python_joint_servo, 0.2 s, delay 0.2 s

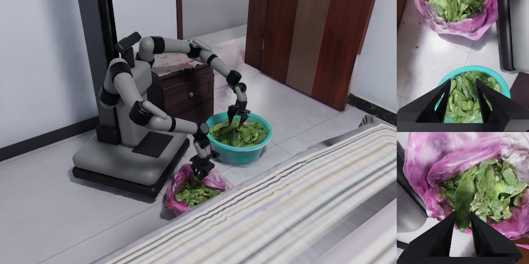R joints -66 35 -83 -89 28 60 -47, 396 -167 203, -18 -1 -98, 92 -37 -16, 32. L joints -67 45 -67 -84 13 12 -73, 481 148 314, -13 -31 -94, -98 20 7, 51. Camera 827 -1398 1346, -27 78 -56, 94 33 0
right.servo_j([-1.150, 0.613, -1.445, -1.549, 0.487, 1.041, -0.813])
right.gripper.move(0.032)
left.servo_j([-1.169, 0.792, -1.172, -1.459, 0.222, 0.209, -1.268])
left.gripper.move(0.051)

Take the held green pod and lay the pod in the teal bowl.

right.servo_j([-1.091, 1.062, -1.297, -1.777, 0.679, 0.492, -0.783])
right.gripper.move(0.029)
left.servo_j([-1.067, 0.789, -1.039, -1.469, 0.472, 0.091, -1.318])
left.gripper.move(0.052)
